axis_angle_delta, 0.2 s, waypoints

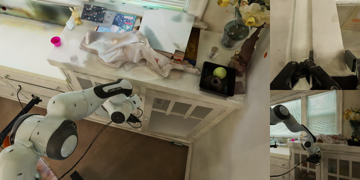R 742 186 -203, 63 32 -71, -45 90 1, 59. Camera 385 -172 887, 32 31 -89, 69 -72 0

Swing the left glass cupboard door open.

gripper: 1.9
